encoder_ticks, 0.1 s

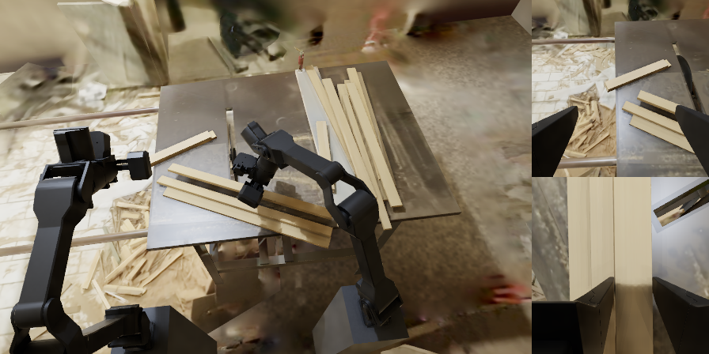R joints 32 121 98 -53 -16 -28, 363 -15 60, 4 36 -93, 89 -44 -13, 30. L joints -1 69 75 -45 0 0, 349 294 277, 76 0 -65, -1 -100 0, 86. Camera -139 -27 900, 54 -3 -84, -10 -99 -2
2410,3429,3161,1442,1861,1724,30,2037,2838,2896,1531,2045,2046,86

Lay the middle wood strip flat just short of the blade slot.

2399,3437,3178,1434,1866,1718,20,2037,2838,2896,1531,2045,2046,86
